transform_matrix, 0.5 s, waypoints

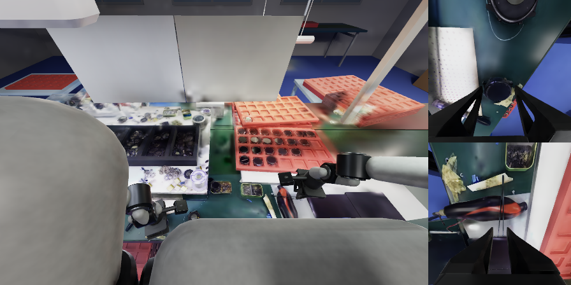R 324 -261 82, -1 10 -99, 100 -8 -1, 26. L 235 256 16, -1 0 -100, -94 -35 1, 61. Base. Camera 66 60 634, 69 0 -72, 0 -100 0
right matrix: 0.078 0.997 -0.006 0.324 0.992 -0.077 0.100 -0.261 0.099 -0.014 -0.995 0.082; gripper: 0.026
left matrix: 0.346 -0.938 -0.013 0.235 -0.938 -0.346 0.001 0.256 -0.005 0.012 -1.000 0.016; gripper: 0.061
base: 0.000 0.000 0.000

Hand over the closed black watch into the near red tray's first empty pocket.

right matrix: 0.101 0.995 0.000 0.330 0.985 -0.100 0.141 -0.217 0.140 -0.014 -0.990 0.080
left matrix: 0.347 -0.938 -0.014 0.235 -0.938 -0.347 0.000 0.256 -0.005 0.013 -1.000 0.016
